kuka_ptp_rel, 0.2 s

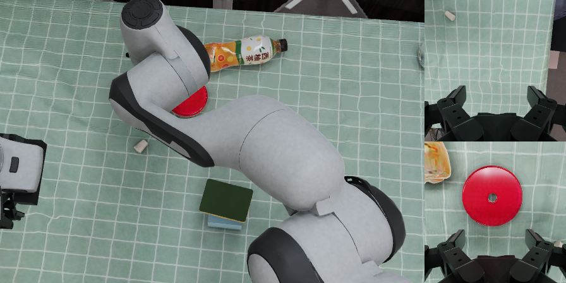R joints 19 58 23 -68 -23 121 88, 622 177 49, -1 -1 -100, -100 -4 1, 85. L joints 13 -32 5 -155 4 123 58, 339 364 254, 0 0 -100, -100 -4 0, 85. Camera 217 26 1088, 27 3 -96, 11 -99 0

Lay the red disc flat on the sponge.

R: PTP_REL {A1 -0.02, A2 -0.06, A3 -0.02, A4 0.05, A5 -0.03, A6 -0.39, A7 -0.12}
R: GRIP(85.0)
L: GRIP(85.0)
